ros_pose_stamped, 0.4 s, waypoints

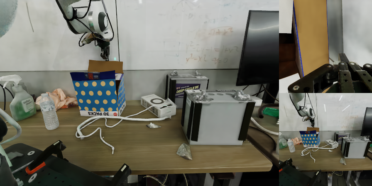R 778 372 300, 36 16 -92, 86 32 39, 0. Camera -3 -250 425, 84 42 -34, 44 -90 -1
pose: {position: {x: 0.7782, y: 0.3716, z: 0.3002}, orientation: {x: 0.556, y: 0.806, z: 0.171, w: 0.106}}
gripper: {position: 0.0001}

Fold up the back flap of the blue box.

pose: {position: {x: 0.7289, y: 0.3475, z: 0.3045}, orientation: {x: 0.569, y: 0.812, z: 0.104, w: 0.074}}
gripper: {position: 0.0000}
